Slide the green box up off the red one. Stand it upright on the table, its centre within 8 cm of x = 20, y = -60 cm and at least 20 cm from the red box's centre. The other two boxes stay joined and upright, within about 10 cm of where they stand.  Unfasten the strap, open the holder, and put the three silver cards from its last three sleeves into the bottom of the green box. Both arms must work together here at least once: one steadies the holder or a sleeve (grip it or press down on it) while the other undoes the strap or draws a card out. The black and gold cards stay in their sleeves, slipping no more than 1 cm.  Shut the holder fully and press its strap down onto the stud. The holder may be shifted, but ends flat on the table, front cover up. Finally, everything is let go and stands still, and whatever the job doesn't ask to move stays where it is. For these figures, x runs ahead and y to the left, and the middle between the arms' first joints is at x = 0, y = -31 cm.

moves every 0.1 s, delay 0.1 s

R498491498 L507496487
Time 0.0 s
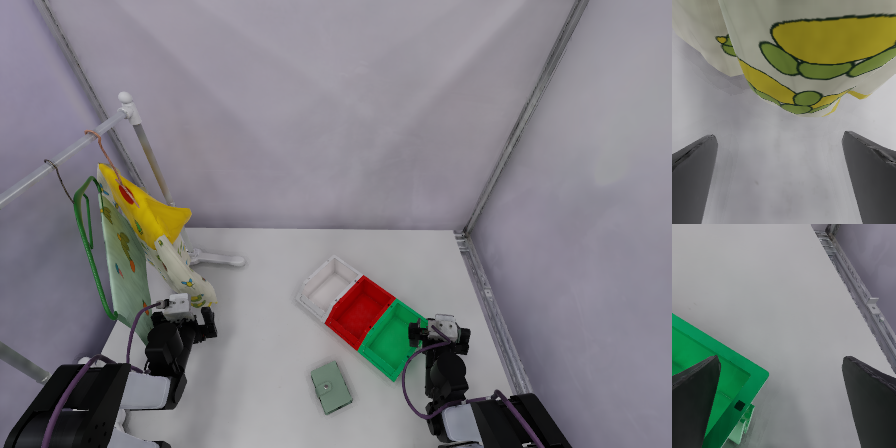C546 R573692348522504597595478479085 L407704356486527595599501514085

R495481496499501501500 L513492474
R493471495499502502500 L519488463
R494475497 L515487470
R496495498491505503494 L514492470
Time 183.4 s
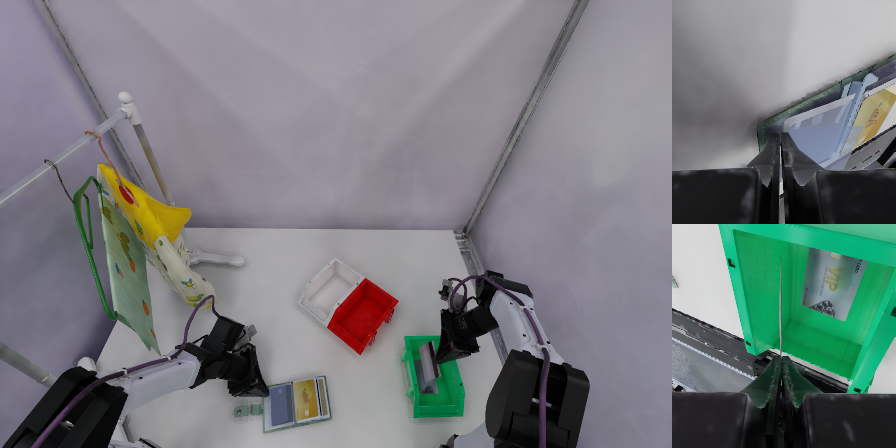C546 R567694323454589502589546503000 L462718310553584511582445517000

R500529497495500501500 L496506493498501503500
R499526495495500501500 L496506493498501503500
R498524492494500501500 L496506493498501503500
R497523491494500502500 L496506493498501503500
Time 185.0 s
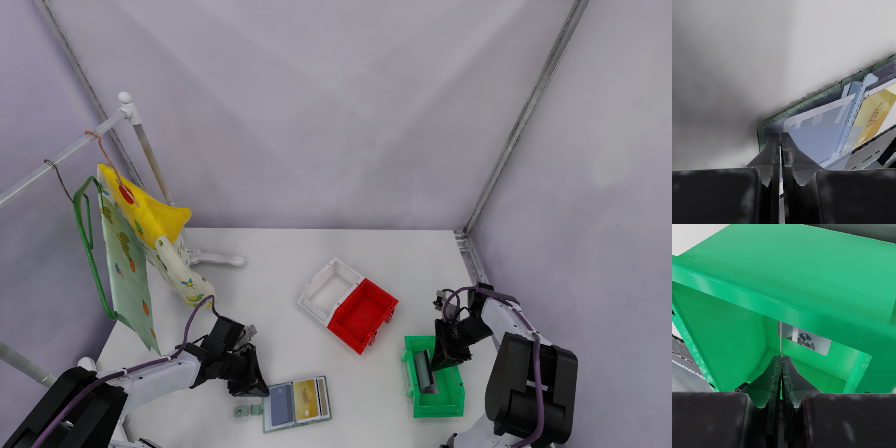C546 R567707322453588499588547502000 L462718310553584511582445517000

L496506493498501503500
L497506493498501502500
L497506493498501502500
R499499500500500500517 L496506493498501503500
R499499500500500500517 L496506493498501503500
R499499500500500500515 L496506493498501503500
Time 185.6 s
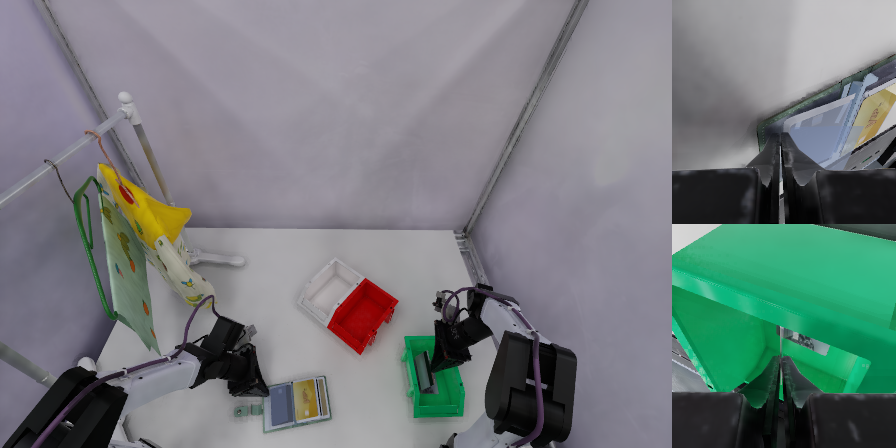C546 R567707322454589498589546502016 L462718310553584511582445517000

L496506493498501503500
L496506493498501503500
L496506493498501503500
L496506493498501503500
L496506493498501503500
L497506493498501502500
L497506493498501502500
L496506493498501503500
L496506493498501503500
L496506493498501503500
L496506493498501503500
L496506493498501503500
R502485500 L497502494498501503500
R503470500 L497499494498501503500
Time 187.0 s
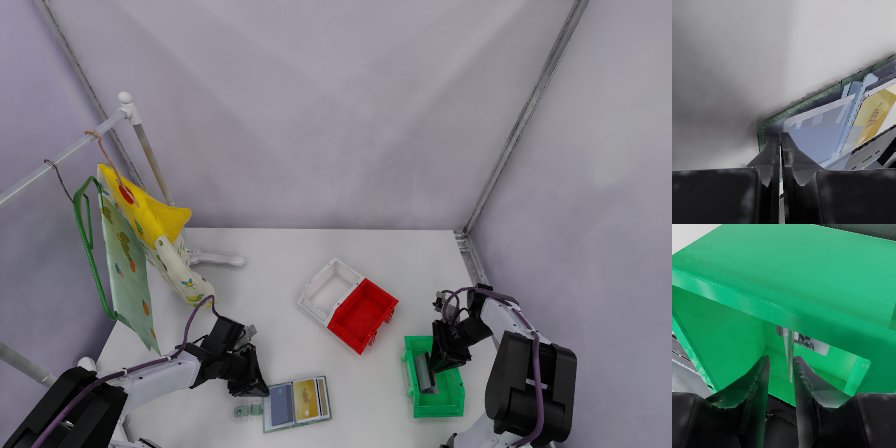C546 R567707322453588498588547501017 L462718310553584511582445517000

R505455500 L497496495498501503500
R504461502 L497496495498501502500
R497459497 L497494495498501502500
R491460492 L498492497
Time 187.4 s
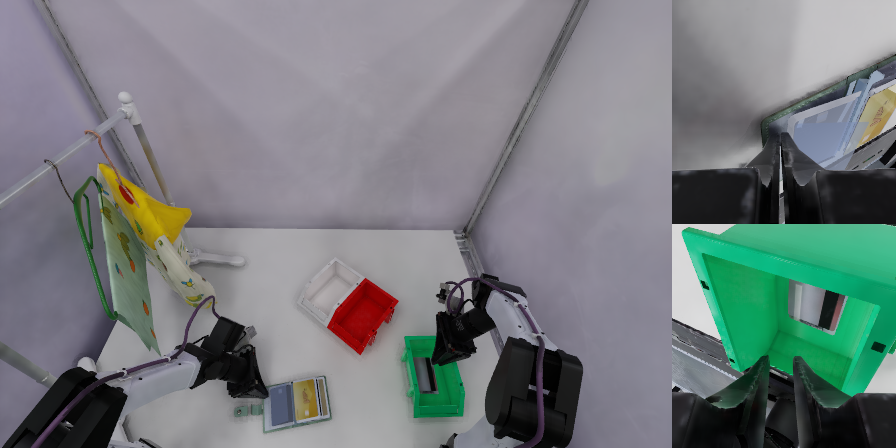C546 R567697323454589499589546502017 L461719309552585510583447517000

R490464493499499501500 L498491497
R478469495500498502500 L499491499
R465477493500497503500 L500491501
R457482492499496504500 L501492502
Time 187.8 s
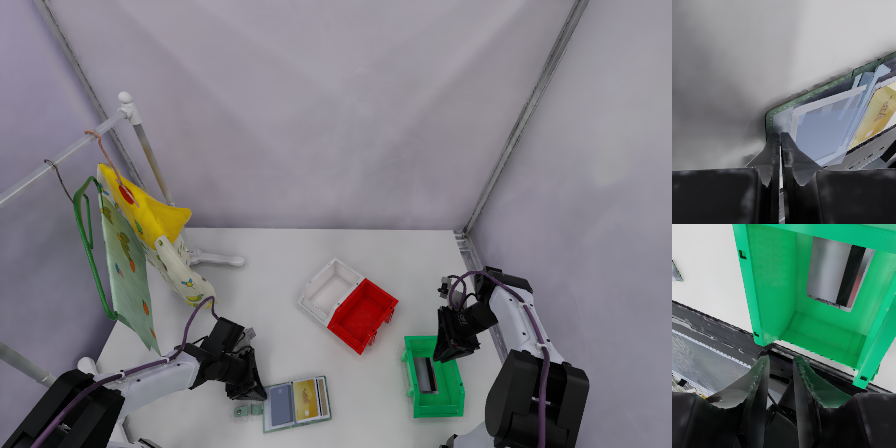C546 R563689322454589497589546503017 L461718308551585508584448518000

R453484493500497505500 L501492502
R452486493500499505500 L501492503
R450489492499500506500 L501492503
R464492496500501505500 L501494504
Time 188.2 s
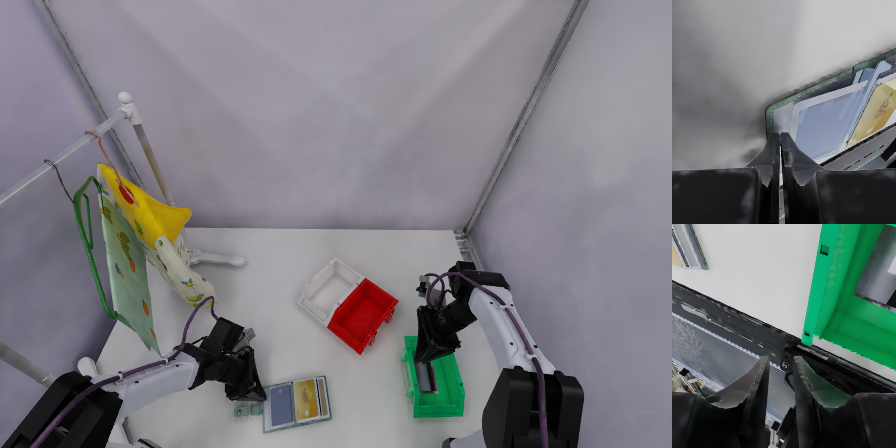C546 R549685319453588493588547508017 L461717308551586508584448518000

R463495498501501505500 L501499503
R461498499502501505500 L500503501
R454499498502499505500 L500506500
R449501497503498505507 L499509500
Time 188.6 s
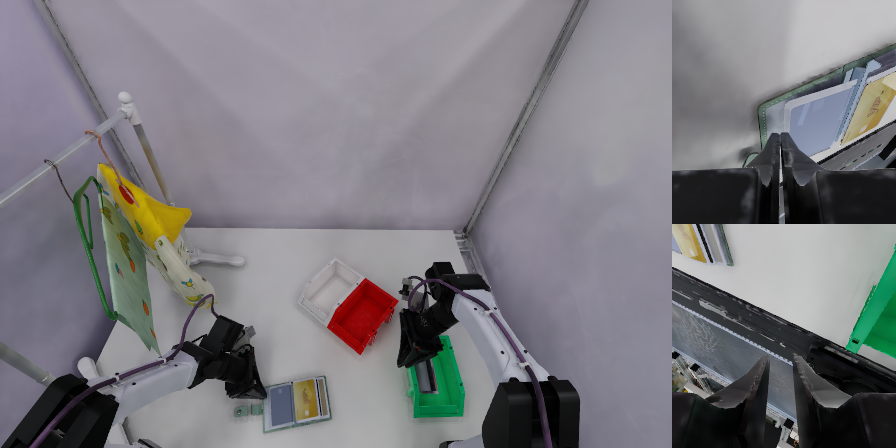C546 R539684316452587490587549509017 L461716308551585509584448517000

R450503499503500505507 L499511500
R451506500503501505505 L499512500
R451509501503501505508 L499512499
R451511502503500505507 L498511498
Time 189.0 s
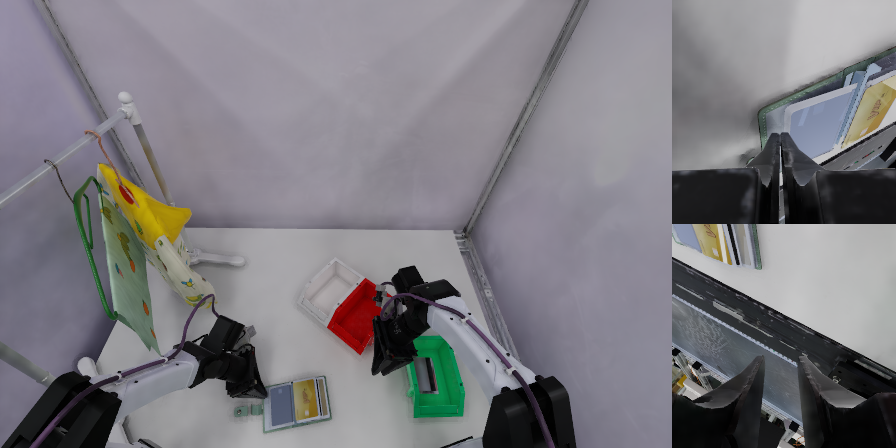C546 R525687313452587487586549513025 L461717309552585510583447516000

R451514502503500504505 L498510497
R451517502503500504508 L497510496
R452522502502500503508 L497510496
R452524502502500503506 L497510496
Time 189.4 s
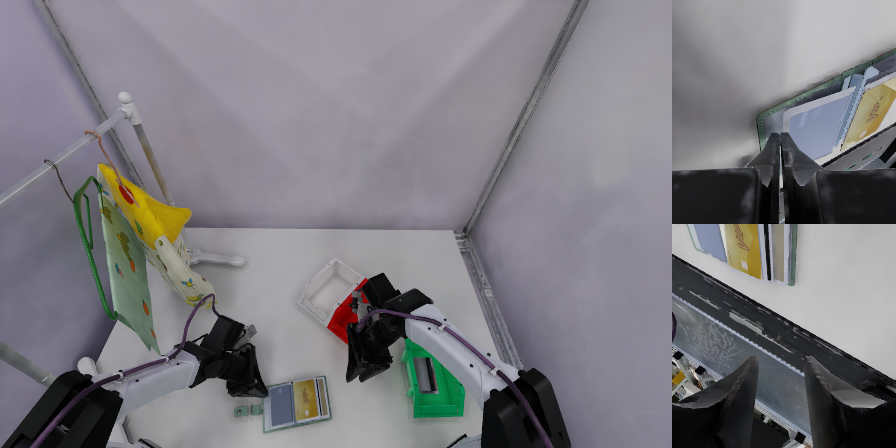C546 R511691309451586486585551516037 L461717309552585510583447516000

R465517506503501502500 L497508496
R468517507504501503507 L498504498
R472517508504501503507 L498503499
R471519506503500503505 L498503498
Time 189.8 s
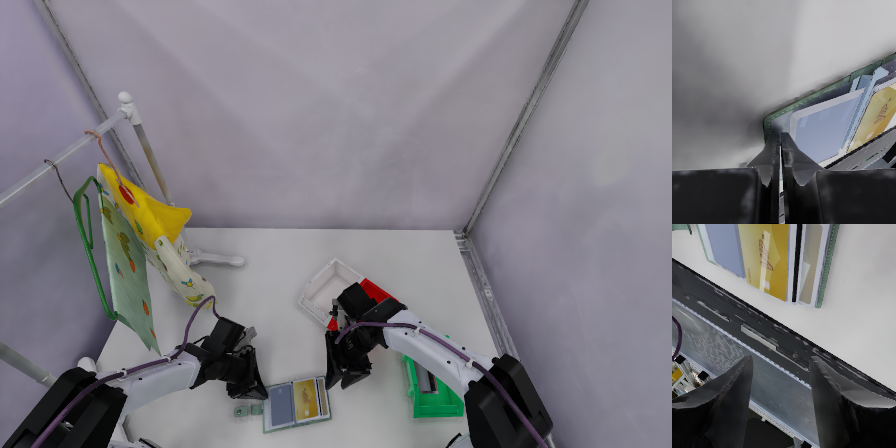C546 R502696309450586486584552517044 L461719309552585509583447516000

R473519504502499502500 L498503498
R479514504503500502500 L498503498
R485513506503501504500 L498503498
R490513507503501505500 L498503498
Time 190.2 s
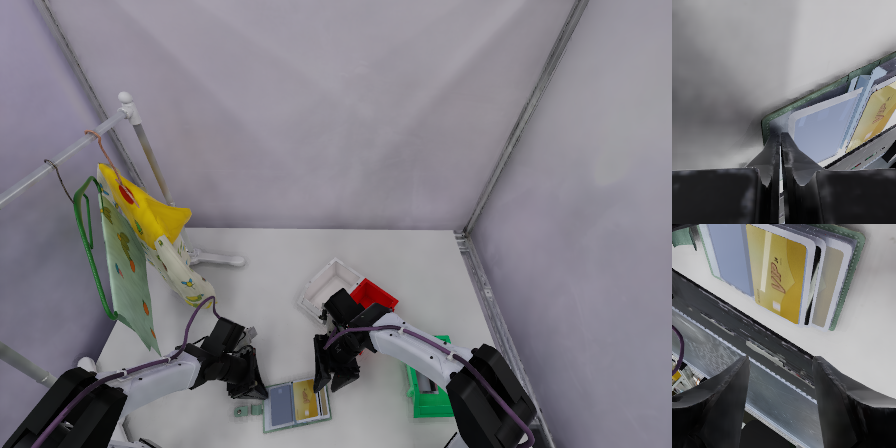C546 R497700308450585484584552517044 L462719309553584510583447516000

R492514506503500505500 L498503498
R492513506502500506500 L497503498
R491512506502500506500 L497503498
R490511506501500507500 L497503498
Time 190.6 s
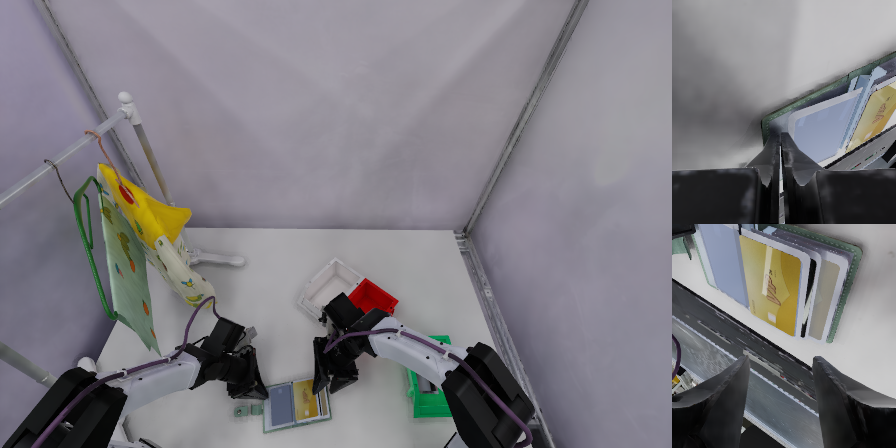C546 R496704308449585485583553517044 L462719309553584510583446516000

R490510504501499507500 L498503498
R491507504501499506500 L498503498
R492504504501499505500 L498503498
R492501505501499505500 L497503498
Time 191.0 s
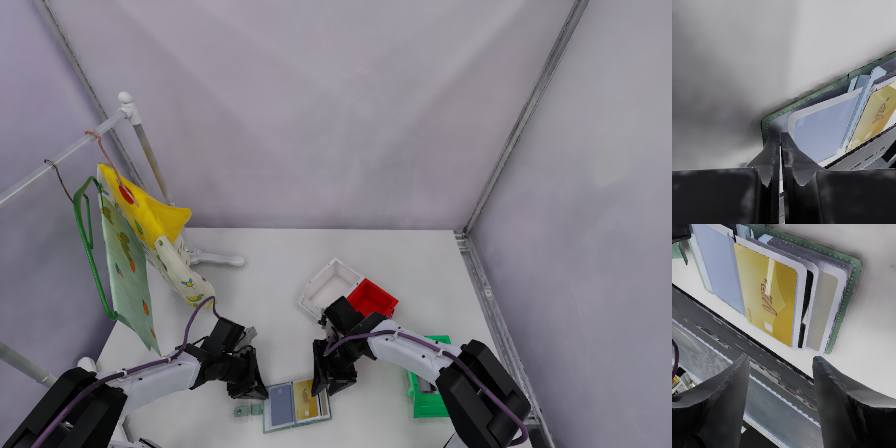C546 R496706308447584485582555517044 L462719309553584510583446516000

R493501504501499505500 L497503498
R493501504501500504500 L497503498
R494501504501500504500 L498503498
R495501503501500503500 L498503497
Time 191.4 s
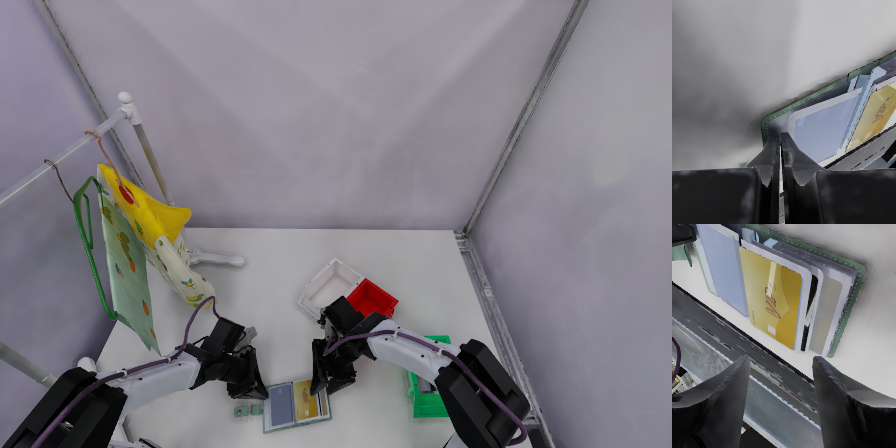C546 R494706308445582486580557518044 L462719309553584510583446516000

R497501502 L498503498
L497503498
L497503498
L498503498
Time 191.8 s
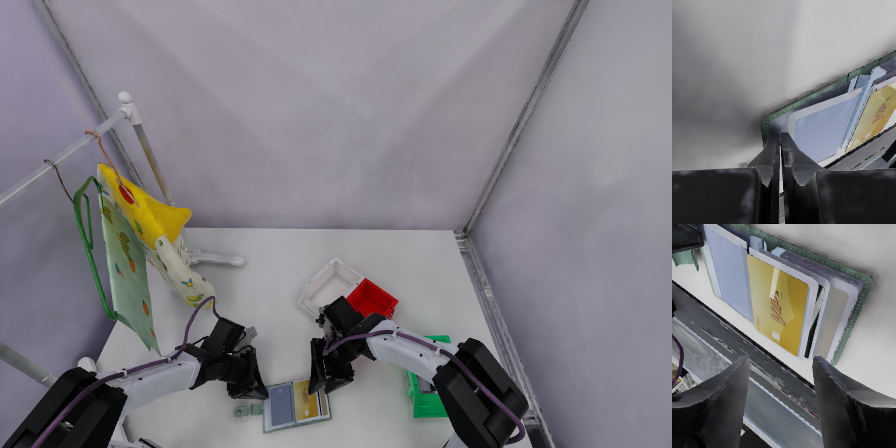C546 R494706309444582486579558519044 L462719309553584510583446516000

L498503498
L498503498
R500505499501501493500 L497503498
R498510499502502487500 L497503498
R497513499503502482500 L497503498
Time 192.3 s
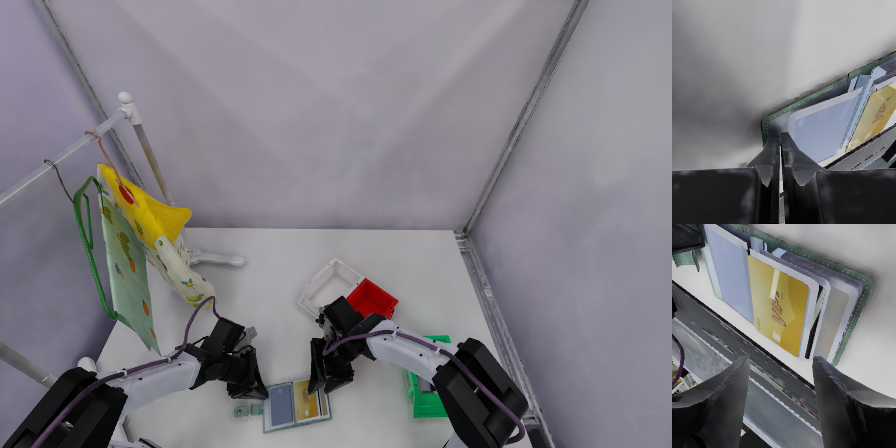C546 R494708309446583486581556517044 L462719309553584510583446516000

R496511500505502480500 L498503498
R496507502506502482500 L498503498
R499505503506503482500 L498503498
R501506503505503482500 L497503498
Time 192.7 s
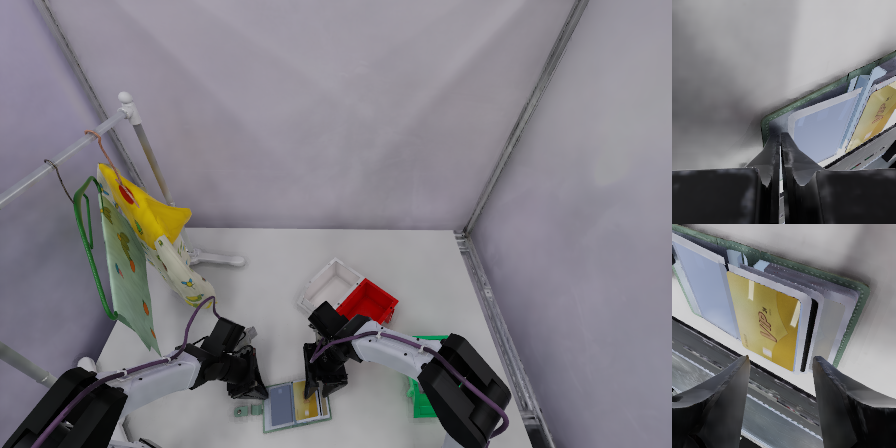C546 R492711308459591489589542518044 L462719309553584510583446516000

R501507502505503482500 L497503498
R502505502505503485500 L497503498
R503501502504502489500 L498503498
R504498503503502493500 L498503498
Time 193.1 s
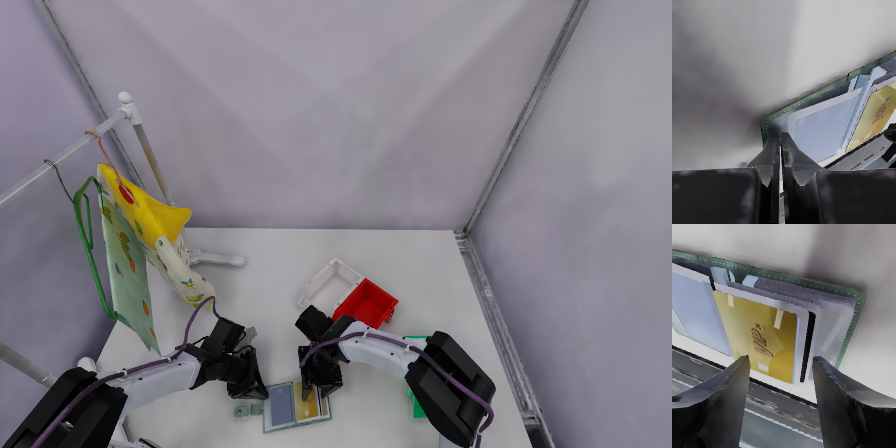C546 R491714307470595491594531517044 L462719309553584510583446516000

R503496504503501495500 L498503498
R501496503503500496500 L497503498
R501496503503500496500 L497503498
R500497502502500497500 L497503498
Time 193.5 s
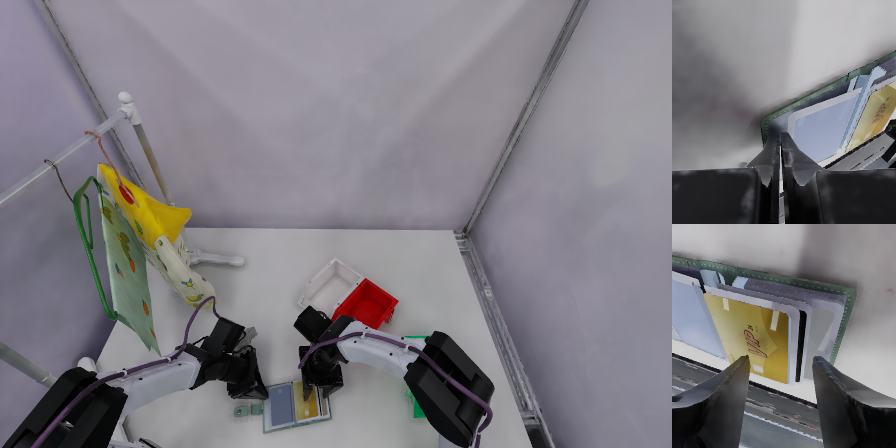C546 R492714308473596493595528517044 L462719309553584510583446516000

L497503498
L498503498
R501503499 L498503498
R500506499 L497503498
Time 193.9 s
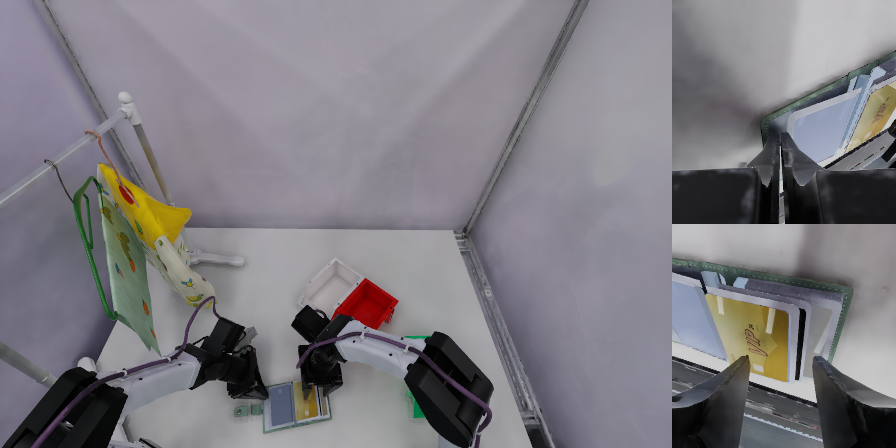C546 R492713308475597494595526517044 L462719309553584510583446516000

R499506500 L497503498
R499508500 L497503498
R499510500 L497503498
R498509500 L497503498
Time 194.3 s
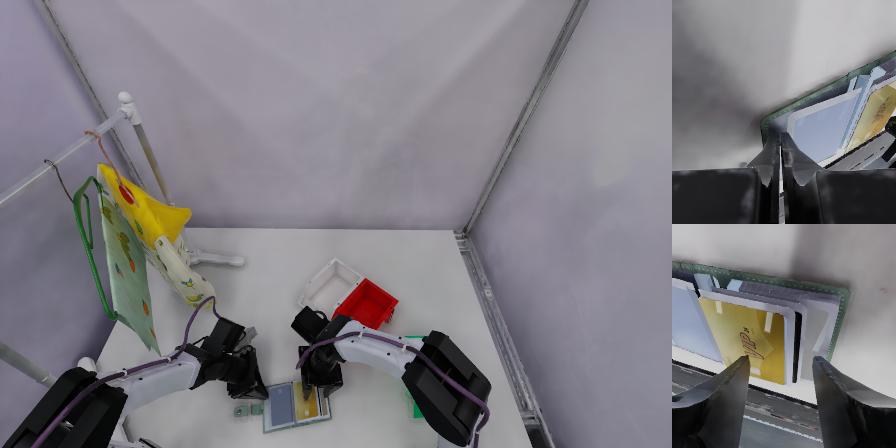C546 R492715308476597493595525517044 L462719309553584510583446516000

R498508500 L498503497
R500506499 L498503497
R500506498 L498503497
R501506498 L497503498
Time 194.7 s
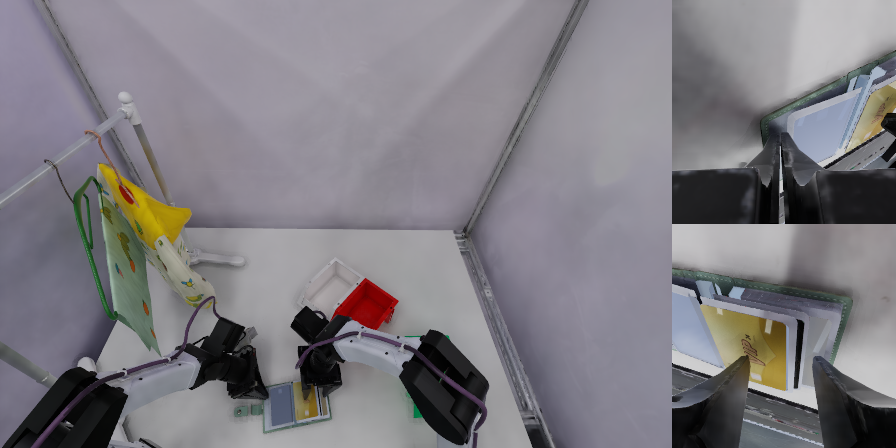C546 R492715309476597494595525517044 L462719309553584510583446516000

R501506498 L497503498
R501504498 L497503498
R501504498 L498503497
R501504498 L498503497
R499504498 L498503497
R498503498 L497503498
R496502497 L497503498
R495501497 L497503498
R493500497 L498503497
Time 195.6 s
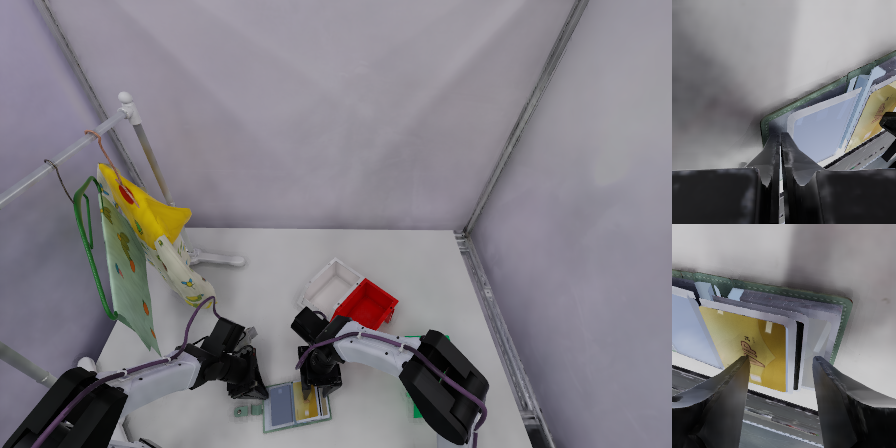C546 R492716309476597494595525517044 L462719309553584510583446516000

R492499497 L498503497
R491498497 L498503497
R491498498 L497503498
R492499500 L497503498
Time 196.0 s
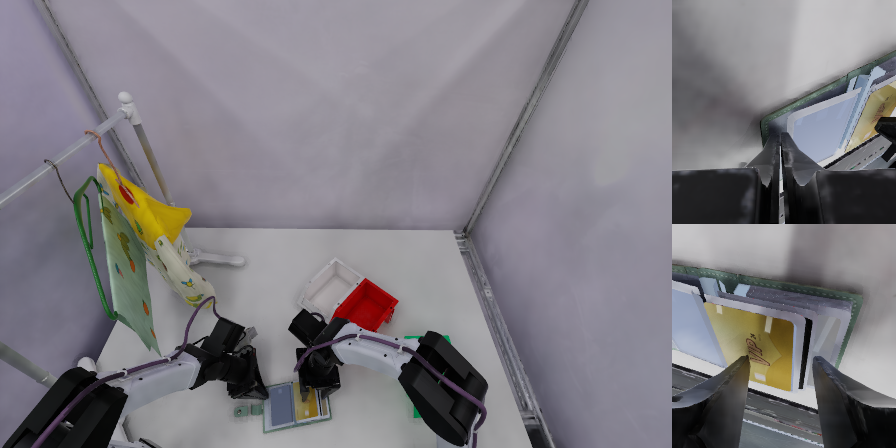C546 R491716307476597494595525517044 L462719309553584510583446516000

R493499501 L497503498
R494499501 L498503497
R494498501 L498503497
R494498501 L498503497
R494498501 L497503498
R494498501 L497503498
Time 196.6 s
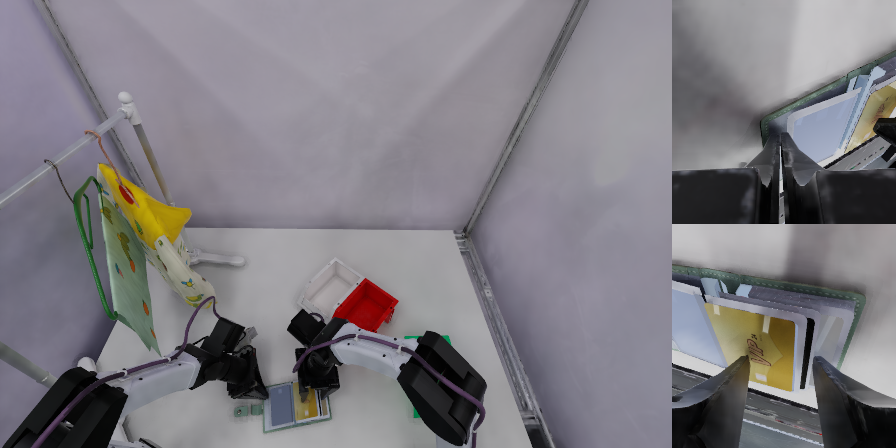C546 R490716307476597494595524517044 L462719309553584510583446516000

R494498501 L497503498
R494497501 L498503497
R495497501 L498503497
R495497501 L498503497
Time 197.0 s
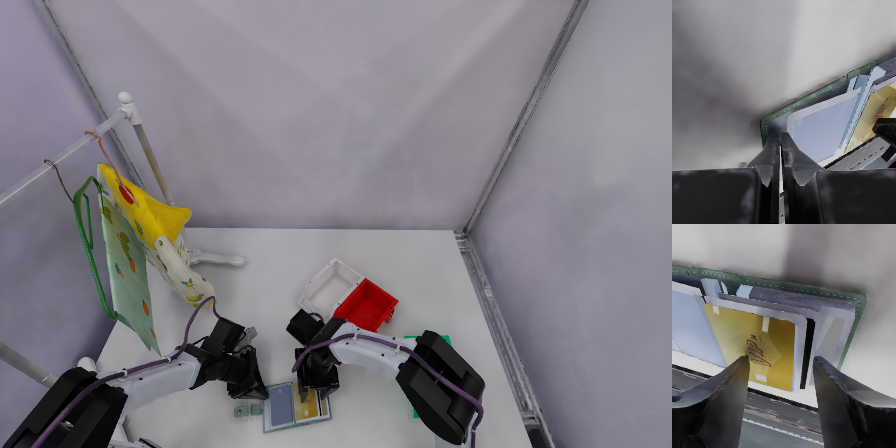C546 R490716307477597493596524517045 L462719309553584510583446516000

R495497501 L497503498
R495497501 L497503498
R495498501 L497503498
R495496501501499504500 L498503497
R495493501500499505500 L498503497
R495491501500499508500 L498503497
R495488501499500511500 L497503498
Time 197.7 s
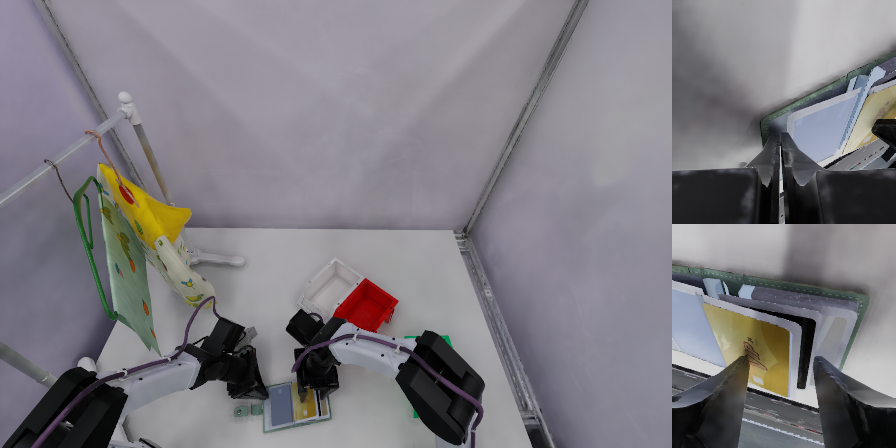C546 R490716307477597494596524517045 L462719309553584510583446516000

R494485501498500514500 L497503498
R494483501498499517500 L497503498
R494483500499499515500 L498503497
R494485500500498512500 L498503497
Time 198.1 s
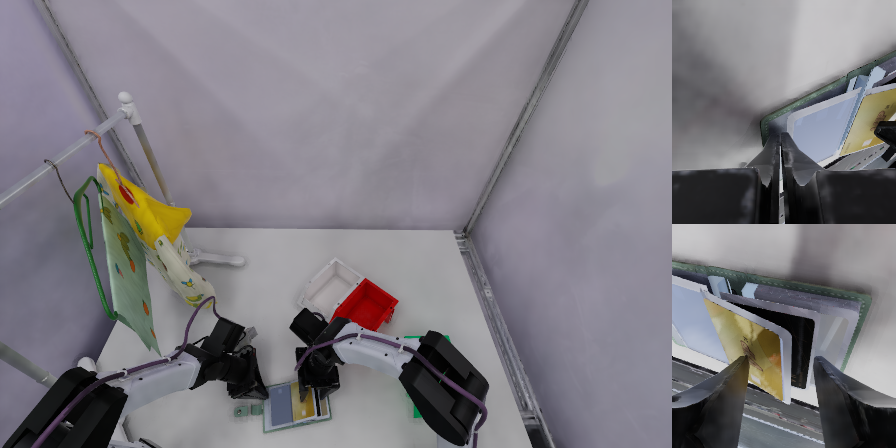C546 R490714307470595492594531515045 L462719309553584510583446516000

R495487501500498510500 L498503497
R497489501501498508500 L497503498
R497490501501498508500 L497503498
R497490501501499507500 L497503498
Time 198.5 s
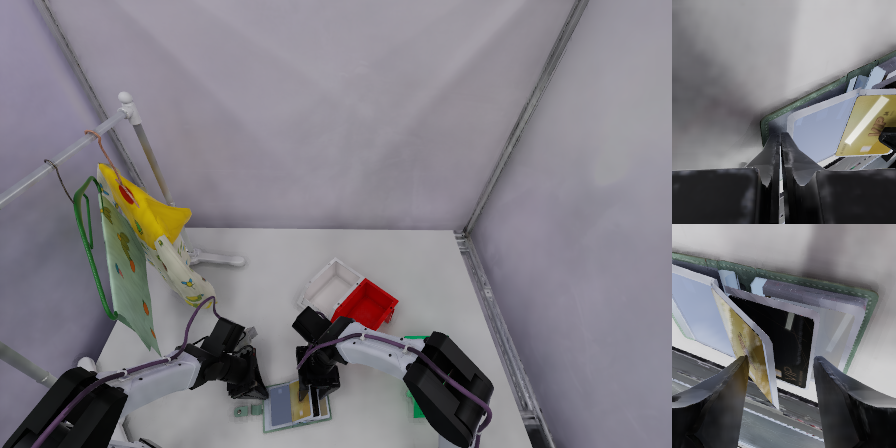C546 R489714307468594492593533515046 L462719309553584510583446516000

R497491501501499507500 L498503497
R498494501500499504500 L498503497
R500498501 L498503497
L497503498
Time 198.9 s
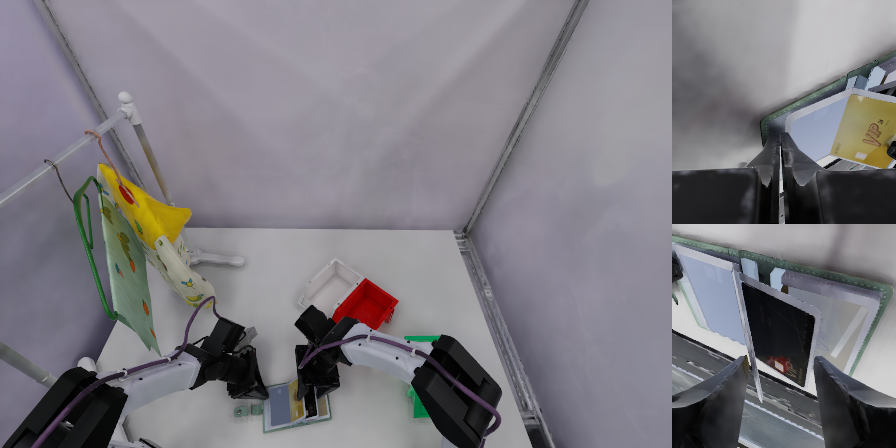C546 R488711307462592491591539517046 L462719309553584510583446516000

L497503498
R501502501 L497503498
R501502501 L498503497
R499498500499500507500 L498503497
R498493500498500514500 L498503497
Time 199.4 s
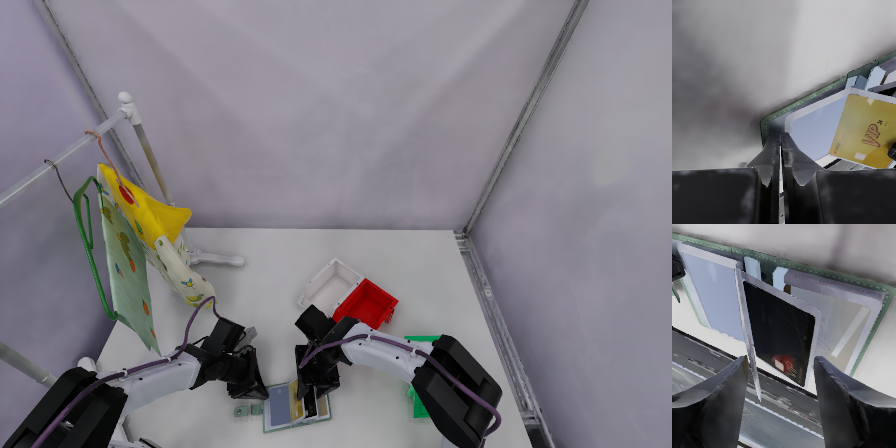C546 R488711307461592491590540517046 L462719309553584510583446516000

R495488499497500521500 L497503498
R491482499496500524500 L497503498
R486478497496499525500 L497503498
R482477497496499526500 L498503497
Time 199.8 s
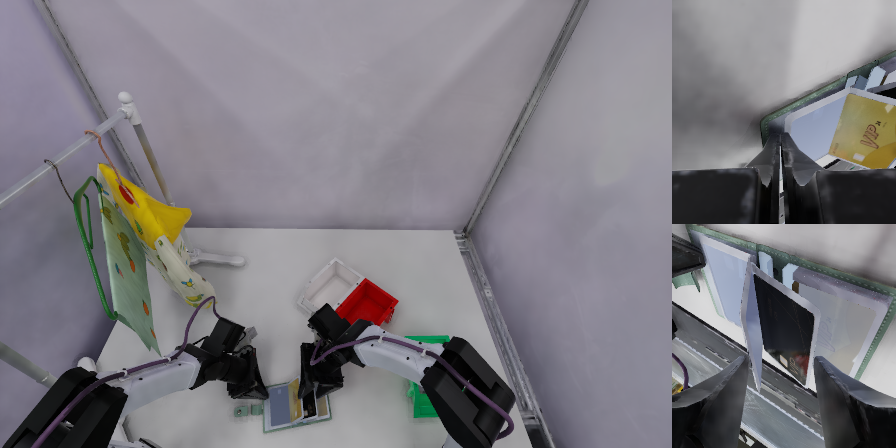C546 R488708307444582488581557513046 L462719309553584510583446515000

R477478496497499521500 L498503497
R475481496498500515500 L498503497
R468484496499500510500 L497503498
R463487495500500508500 L498502498
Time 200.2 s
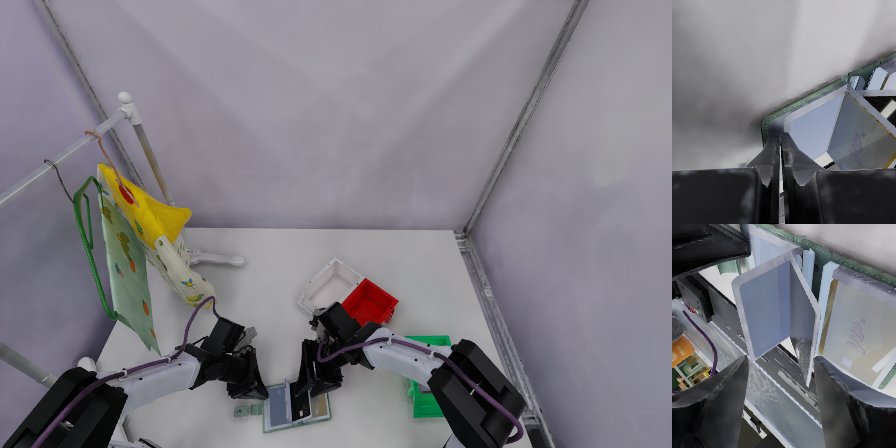C546 R482703306431570485570571511046 L462719309553584509583446516000

R468492495501500505500 L498502498
R472501496501500500500 L498502498
R482513498499503494500 L498502498
R488517500498504491500 L498503498
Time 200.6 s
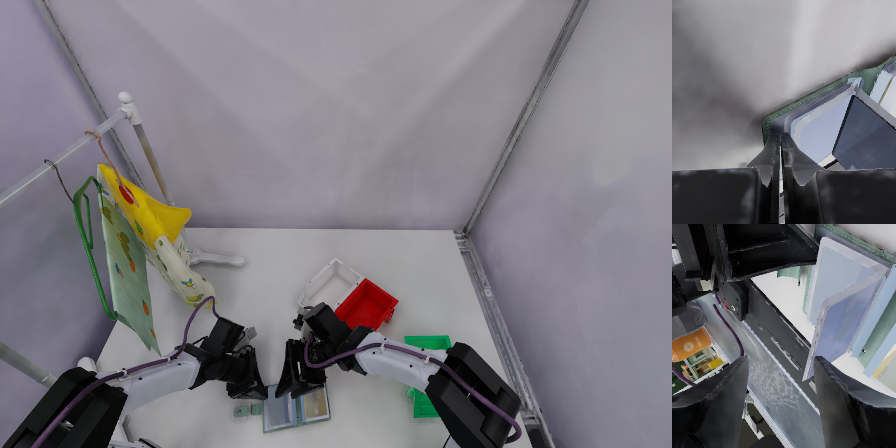C546 R473699304425565484563576516045 L461719309553584509583446516000

R493516501498505490500 L498502498
R496516502499505490500 L498503498
R497517504499505490500 L498503498
R497520503500505490500 L498503498
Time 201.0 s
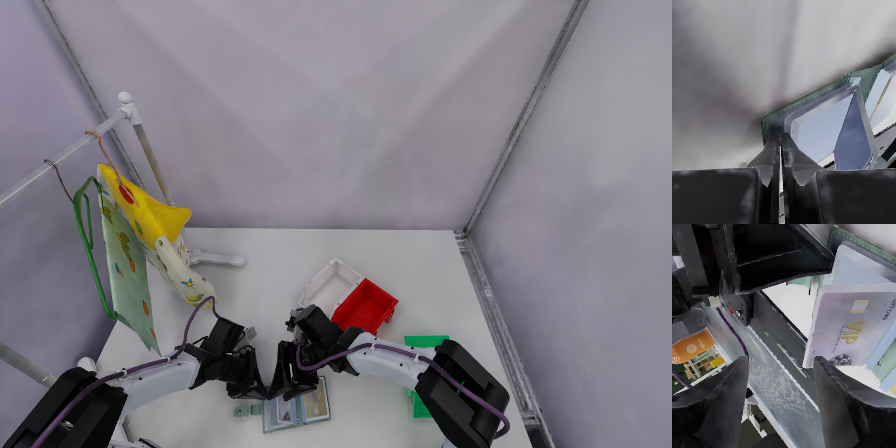C546 R470699303426565483563576515045 L461719309553584509583446516000

R497521502500505489500 L498503498
R497521502500505489500 L498503498
R499518503500505490500 L498503498
R501516504500505491500 L498503498
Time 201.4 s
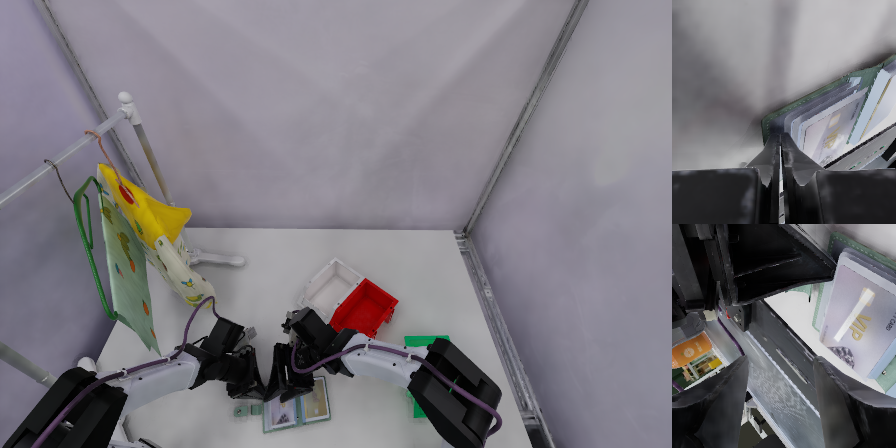C546 R467701303427567483565575515045 L461719309553584509583446516000

R504515504500505491500 L498503498
R504515504500505491500 L498502498
R504515504500504491500 L498503498
R504515503500504491500 L498503498
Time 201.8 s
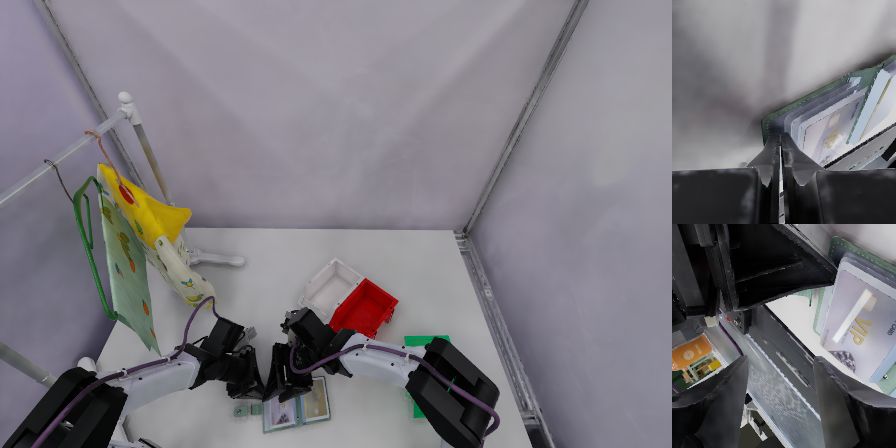C546 R467702303427567485565574515045 L461719309553584509583446516000

R505514502499504492500 L498502498
R506511501499503493500 L498502498
R506507500499502495500 L498502498
R504504500499501497500 L498503498
